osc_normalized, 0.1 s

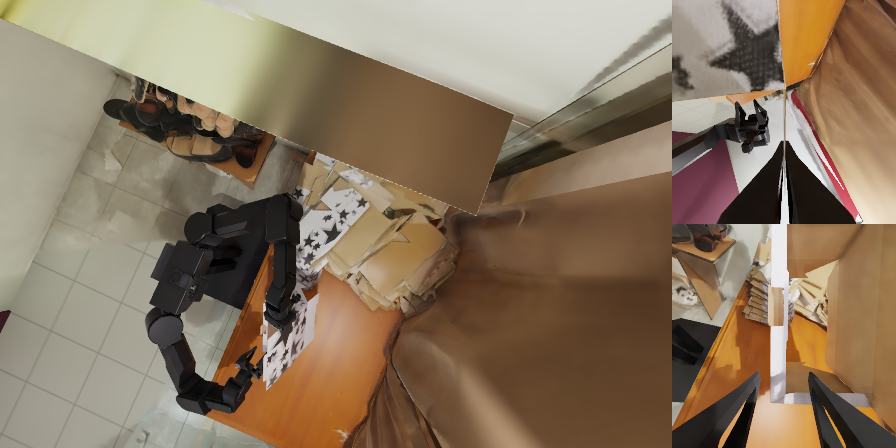R 385 -183 296, 15 80 -58, 94 7 33, 53. L 440 -15 460, 29 -73 -62, 90 0 43, 2. Camera 500 344 1629, -3 7 -100, 92 39 0

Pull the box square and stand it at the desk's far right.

[-0.004, 0.031, -0.032, 0.012, -0.010, -0.014, -0.10, 0.000, 0.000, 0.000, 0.000, 0.000, 0.000, 1.00]
